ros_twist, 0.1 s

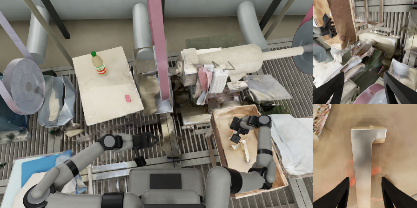R 391 -421 16, 0 1 -100, 49 87 1, 43. L 276 66 260, 16 -70 -70, 0 71 -71, 53. Camera 59 33 1263, 38 1 -93, -1 -100 -2

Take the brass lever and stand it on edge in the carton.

right_twist: {linear: {x: -0.007, y: 0.008, z: 0.211}, angular: {x: 0.01, y: 0.02, z: 0.00}}
right_gripper: {position: 0.045}
left_twist: {linear: {x: 0.000, y: 0.000, z: 0.000}, angular: {x: 0.00, y: 0.00, z: 0.00}}
left_gripper: {position: 0.054}
